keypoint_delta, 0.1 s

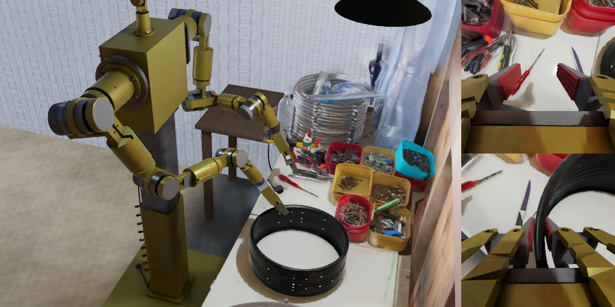R 209 1263 1454, 51 84 19, 34 0 -94, 15. L 277 1217 1693, 46 89 -5, -11 0 -99, 58. Base. Camera 1374, 0 56 83, 100 0 0

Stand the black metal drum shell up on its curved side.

R500500501505500485494500514 L500500500500500495501500504 B500500500
